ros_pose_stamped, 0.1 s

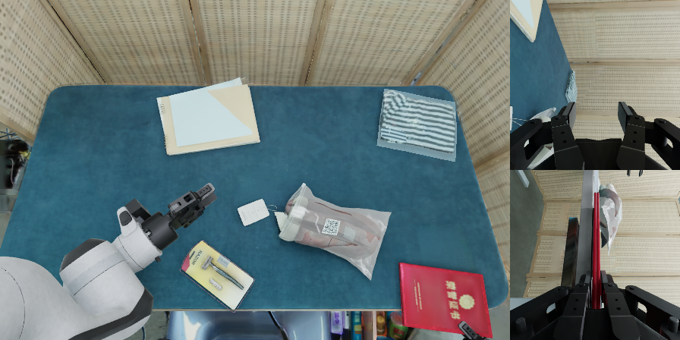R 231 -540 7, 72 70 -3, 2 2 100, 9. L 460 138 198, 72 -69 -4, 3 -2 100, 50. Camera 270 15 871, 36 3 -93, 11 -99 1
right_pose: {position: {x: 0.2311, y: -0.5399, z: 0.0071}, orientation: {x: 0.281, y: 0.661, z: 0.641, w: 0.271}}
right_gripper: {position: 0.0092}
left_pose: {position: {x: 0.4596, y: 0.1379, z: 0.1978}, orientation: {x: 0.662, y: 0.285, z: 0.271, w: 0.638}}
left_gripper: {position: 0.0499}

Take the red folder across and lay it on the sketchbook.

right_pose: {position: {x: 0.2311, y: -0.5404, z: 0.0075}, orientation: {x: 0.279, y: 0.662, z: 0.640, w: 0.273}}
right_gripper: {position: 0.0000}
left_pose: {position: {x: 0.4597, y: 0.1379, z: 0.1977}, orientation: {x: 0.663, y: 0.286, z: 0.271, w: 0.637}}
left_gripper: {position: 0.0500}
